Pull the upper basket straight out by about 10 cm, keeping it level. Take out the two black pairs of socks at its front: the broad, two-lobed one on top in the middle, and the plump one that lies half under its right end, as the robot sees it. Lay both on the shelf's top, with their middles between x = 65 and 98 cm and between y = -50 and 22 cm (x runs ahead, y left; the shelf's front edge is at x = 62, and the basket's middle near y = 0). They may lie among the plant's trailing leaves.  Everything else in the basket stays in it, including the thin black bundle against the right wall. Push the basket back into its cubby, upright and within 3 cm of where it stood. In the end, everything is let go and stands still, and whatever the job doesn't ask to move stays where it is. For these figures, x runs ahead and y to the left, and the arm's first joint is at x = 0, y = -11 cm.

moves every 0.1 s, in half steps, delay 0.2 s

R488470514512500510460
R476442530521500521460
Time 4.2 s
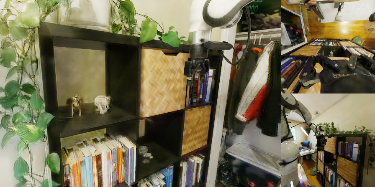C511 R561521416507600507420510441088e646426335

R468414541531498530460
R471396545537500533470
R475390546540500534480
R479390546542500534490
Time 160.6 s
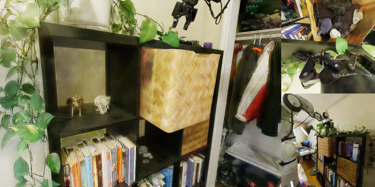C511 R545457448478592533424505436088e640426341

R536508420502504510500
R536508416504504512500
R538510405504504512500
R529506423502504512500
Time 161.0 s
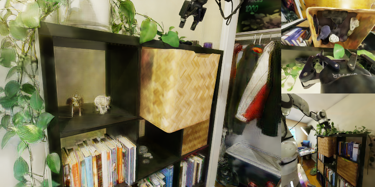C511 R550459438477591535423505437088e647427329

R532504418504504512500
R534506416504504512500
R536508407504504514500
R527506427502502512500
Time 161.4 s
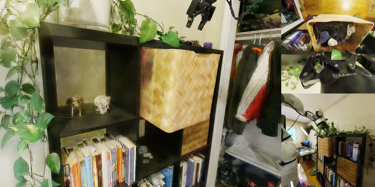C511 R555461427476590537422505438088e653429318

R529510425504502514500
R531518422504502514500
R533526414504504514500
R524518430502502512500
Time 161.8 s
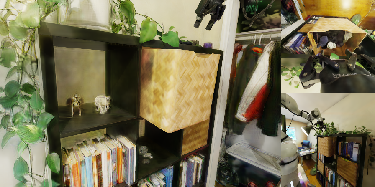C511 R561463417475588540421505439088e660434308

R520532434502502512500
R515546439502502512500
R513560441502502512500
R509574452502502510500
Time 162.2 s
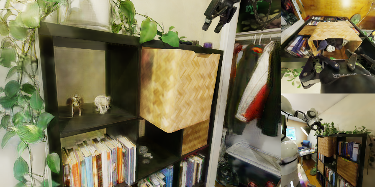C511 R565468408473587541420504440088e668440300

R504582461502502510500
R500580472501500508500
R495582481499500508500
R490584485499500508500
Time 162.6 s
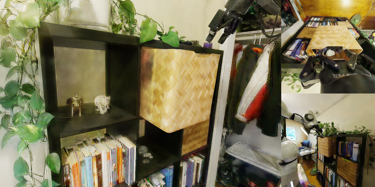C511 R568480403472586542420504440088e673445294

R486580488499500508500
R484576490499500508500
R484566490499502508500
R484556490499502506500
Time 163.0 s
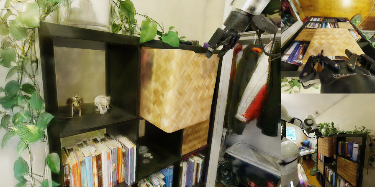C511 R568494403472586543420504440088e674447293

R482544491499500506500
R480534491499500506500
R480518489497500507500
R475512494497500507500
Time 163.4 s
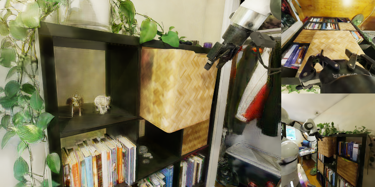C511 R569504403472586543420504440088e674447293

R471506498497500507500
R470506501497500507500
R468508503495500507500
R468508503495500507500
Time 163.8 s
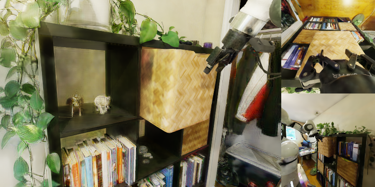C511 R569507403472585544420504440088e674447293

R468508505495500507500
R470506505497502505500
R474502502497502505500
R478496499497502505500
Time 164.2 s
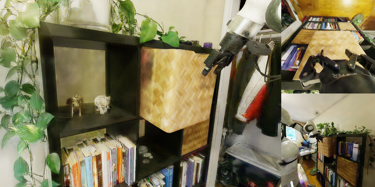C511 R567510404471585543420504440088e673445295

R480492499
R482490499
R482488499497502505500
R484490498
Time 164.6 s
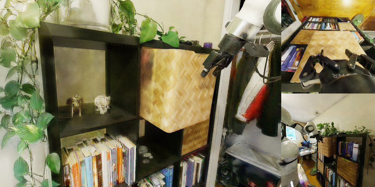C511 R566511405471585543420503440088e672443296

R486490500
R490492502
R494496503
hold
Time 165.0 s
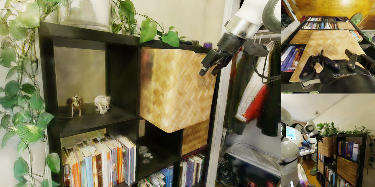C511 R565510404470585542420501440088e671443296

hold
hold
hold
hold
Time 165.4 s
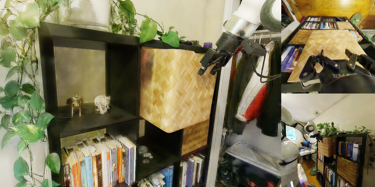C511 R564509405469586542420501440088e670442297

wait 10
R493498509
R485498521
R478496530
R473494537
R468492539
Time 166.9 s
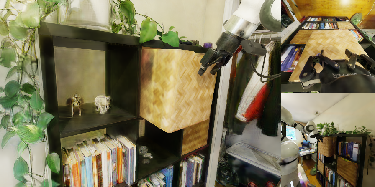C511 R564509405470586542419501441088e670442297

R466492542
R466490542
R466490542
R463494546
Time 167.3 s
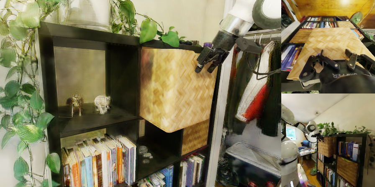C511 R562507409470586542419501441088e666439300

R462496552
R458500557
R457502561
R455502566
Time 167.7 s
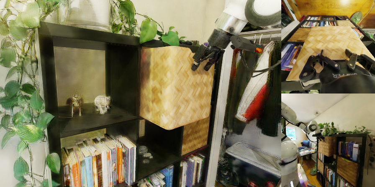C511 R559505412470586541419500441089e663437303

R452504570
R450504572507498503500
R449504575507498503500
R449504575505498503500
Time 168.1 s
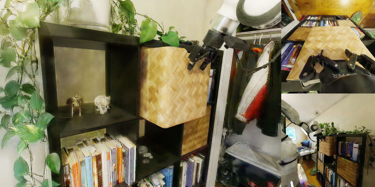C511 R556505416471587541419500441089e658434307

R449506575
R447506575
R445506575
R445506575505498503500
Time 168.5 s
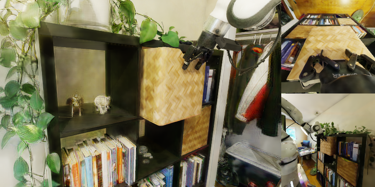C511 R552505422471586541419500441089e654431313

R445508575505498503500
R445508575505498503500
R443508574505498503500
R443508574505498503500
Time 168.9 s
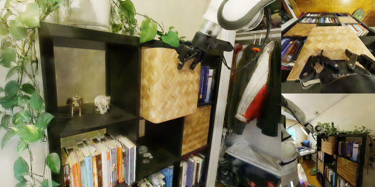C511 R548505428471587541419501441089e649429319

R443508574505498503500
R441508574505498505500
R440508572503500506500
R440508572503500506500
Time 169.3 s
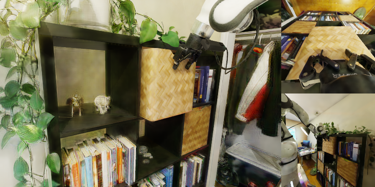C511 R545505435472587541420502440089e644427325

R440508572503500506500
R442508570503500506500
R443508565503500506500
R462504540503500506500
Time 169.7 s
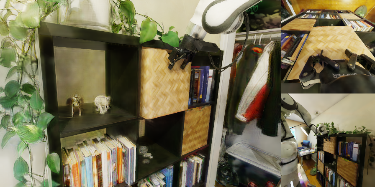C511 R541506441472587541420502440089e641426332

R480500515503500506500
R503476481503498506500
R524452456505498505500
R532410444503498506500
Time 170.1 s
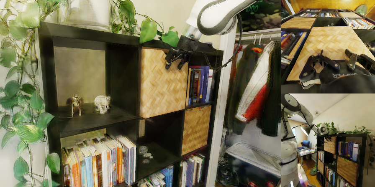C511 R538506444472587541420502441089e639426335

R541382435
R543362435
R539354439
R526398458
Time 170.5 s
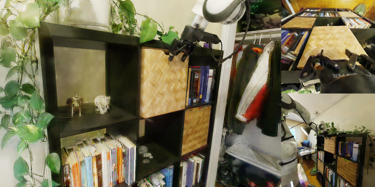C511 R541493439470586542419501441088e643427328

R512446476
R500490490
R494510499
R492514501
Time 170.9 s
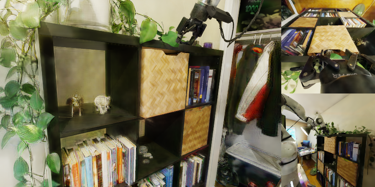C511 R546476433470585544419502441088e649429318

R494510503
R494504501
R496498501
R496494501
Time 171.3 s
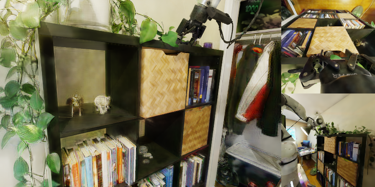C511 R546478433470586541420501440088e649428320

R496494501
R498494502
R498494502
R500496502
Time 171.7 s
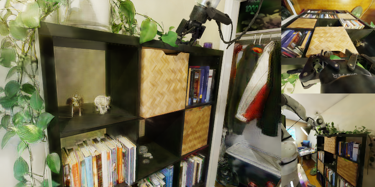C511 R545478432469586541420500440088e649428320

hold
hold
hold
hold
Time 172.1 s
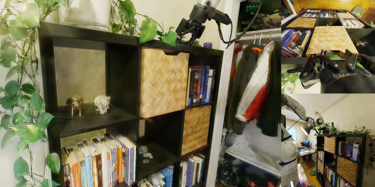C511 R545478433469585542420500440088e649428320

hold
hold
hold
hold
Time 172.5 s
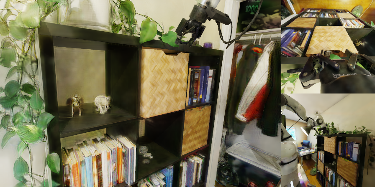C511 R545478433469585542420500440088e649428320

hold
hold
hold
hold
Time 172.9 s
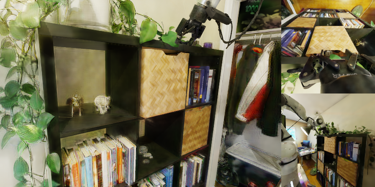C511 R545478433469585542420500440088e649428320

hold
hold
hold
hold
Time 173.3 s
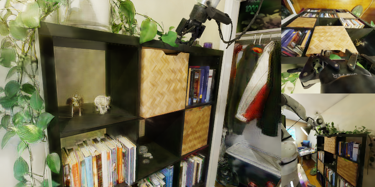C511 R545478433469585542420500440088e649428320

done
